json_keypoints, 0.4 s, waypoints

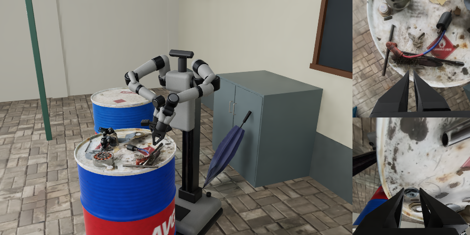R 330 -2 31, -5 -16 -99, 99 -13 -3, 35. L 579 181 116, 16 -33 -93, -89 -46 1, 9. Base. Camera 1791 1134 824, -78 -52 -34, -56 83 0
{"right": {"points": [335.5, 17.1, 149.0, 302.6, 1.4, 31.4, 356.9, -5.6, 29.9]}, "left": {"points": [559.7, 221.3, 227.3, 566.0, 174.6, 115.9, 592.2, 188.1, 115.6]}, "base": [0.0, 0.0, 0.000]}

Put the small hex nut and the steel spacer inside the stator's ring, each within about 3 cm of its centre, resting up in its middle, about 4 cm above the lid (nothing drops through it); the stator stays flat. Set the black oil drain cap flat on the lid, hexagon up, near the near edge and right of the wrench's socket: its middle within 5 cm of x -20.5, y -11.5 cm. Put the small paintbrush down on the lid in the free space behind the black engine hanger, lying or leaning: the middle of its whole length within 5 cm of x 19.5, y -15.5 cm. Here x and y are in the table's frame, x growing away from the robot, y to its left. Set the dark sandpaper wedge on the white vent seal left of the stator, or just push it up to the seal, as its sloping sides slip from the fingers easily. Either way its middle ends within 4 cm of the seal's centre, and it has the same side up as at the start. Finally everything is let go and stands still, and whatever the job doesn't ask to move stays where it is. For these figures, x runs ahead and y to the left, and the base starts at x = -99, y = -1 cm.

{"right": {"points": [334.7, 15.9, 134.5, 305.4, -1.1, 16.8, 353.8, -7.2, 15.7]}, "left": {"points": [559.8, 221.5, 227.2, 566.2, 174.9, 115.9, 592.2, 188.4, 115.6]}}
